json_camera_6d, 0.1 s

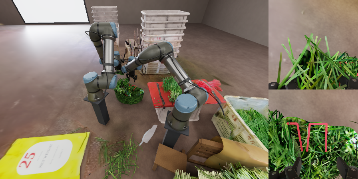R -31 -110 1405, 1 76 65, 92 25 -31, 72. L -192 -233 1515, 9 62 78, 92 26 -31, 71. Camera 745, 0 -76 -65
{"right": {"position": [-0.031, -0.110, 1.405], "rotation": [0.399, -0.595, 0.698, 0.917, 0.251, -0.311], "gripper": 0.072}, "left": {"position": [-0.192, -0.233, 1.515], "rotation": [0.391, -0.740, 0.547, 0.916, 0.257, -0.307], "gripper": 0.071}}

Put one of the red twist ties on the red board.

{"right": {"position": [-0.031, -0.111, 1.405], "rotation": [0.399, -0.600, 0.693, 0.917, 0.254, -0.308], "gripper": 0.030}, "left": {"position": [-0.192, -0.233, 1.515], "rotation": [0.391, -0.741, 0.547, 0.917, 0.257, -0.307], "gripper": 0.057}}
